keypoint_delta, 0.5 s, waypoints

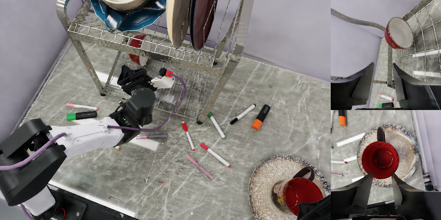R 386 604 -57, 36 73 58, 81 7 -59, 49. L -108 613 356, -8 12 99, 57 82 -5, 48. Camera 760, 0 94 34, 100 0 0

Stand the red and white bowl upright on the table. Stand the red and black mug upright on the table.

R526501497493518480489513489 L557517557434473503473464484
